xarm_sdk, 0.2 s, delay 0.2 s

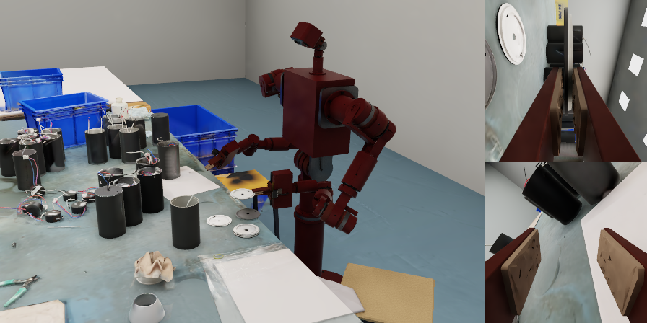R 398 -196 95, 88 43 -18, 15 -63 -76, 36. L 316 143 92, 100 -8 0, 0 1 100, 5. Camera 948 1740 843, -32 -88 -34, -94 34 0
right.set_servo_cartesian([397.9, -195.6, 95.2, -103.5, -38.8, -55.4])
right.set_gripper_position(417)
left.set_servo_cartesian([316.1, 143.0, 92.5, 90.2, 0.4, 85.3])
left.set_gripper_position(57)

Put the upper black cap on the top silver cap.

right.set_servo_cartesian([375.8, -25.8, 127.0, -89.9, -16.9, -40.7])
left.set_gripper_position(0)
